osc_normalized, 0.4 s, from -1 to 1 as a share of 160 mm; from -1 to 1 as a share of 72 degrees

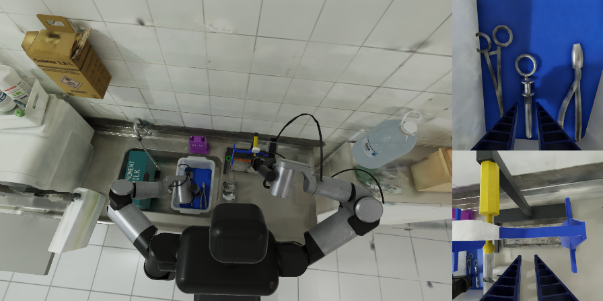R 380 -144 364, 53 12 -84, -9 -98 -19, 19. L 288 203 38, 15 0 -99, 2 -100 1, 25. Camera 53 12 1326, 37 0 -93, 2 -100 1

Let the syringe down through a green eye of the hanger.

[0.000, 0.000, 0.000, 0.000, 0.000, 0.000, 0.66, 0.006, -0.005, -0.034, -0.001, 0.000, 0.008, 0.50]
